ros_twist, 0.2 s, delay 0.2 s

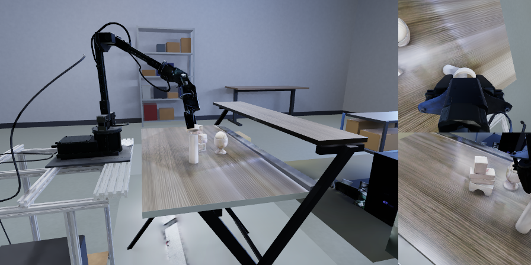R 269 -132 121, 8 -49 -87, -34 -83 43, 41. Camera 111 -864 283, 24 94 -24, 97 -24 0

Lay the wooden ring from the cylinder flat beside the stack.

twist: {linear: {x: 0.000, y: -0.002, z: 0.000}, angular: {x: 0.00, y: 0.00, z: 0.00}}
gripper: {position: 0.000}
